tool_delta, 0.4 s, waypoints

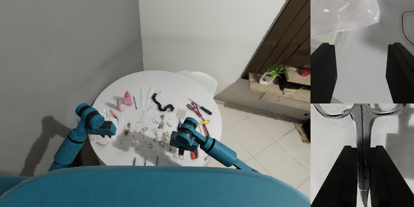R 155 784 304, 1 100 0, -96 1 29, 7. L -276 716 362, 1 99 14, 100 0 -5, 30. Base. Head 0 50. Camera 833, 0 76 65, 100 -1 0

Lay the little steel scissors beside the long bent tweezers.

R580549521499500474494 L500500500500500500499 B500500500 E500499
